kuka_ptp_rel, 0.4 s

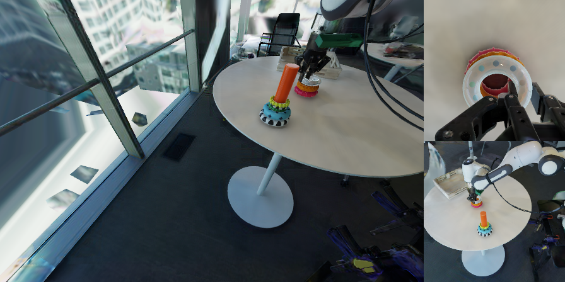R joints -25 51 11 -72 -10 122 17, 718 -228 72, -1 0 -100, 49 87 -1, 23. Camera 356 454 378, 59 -37 -72, -52 -85 1

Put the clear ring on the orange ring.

PTP_REL {A1 0.10, A2 -0.13, A3 -0.16, A4 -0.22, A5 0.16, A6 0.12, A7 -0.03}
GRIP(0.3)
